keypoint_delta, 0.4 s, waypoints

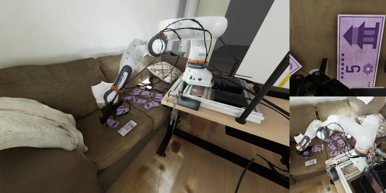R -277 624 556, 11 99 -7, -44 -2 -90, 88. Camera 779, 0 56 83, 100 0 0

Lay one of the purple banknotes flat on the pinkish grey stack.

R500501501500501500500501500
